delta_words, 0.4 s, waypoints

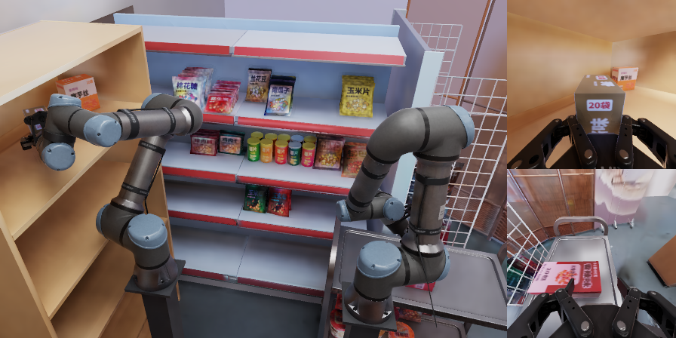R 638 1044 1069, 69 70 -19, -27 -1 -96, 87. L -677 562 1086, -57 19 80, 82 0 58, 67. Camera 1272, 0 54 84, 100 0 0

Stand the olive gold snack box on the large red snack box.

R right 0 tipaway 0 open 1 L right 89 up 32 away 108 cw 21 close 41
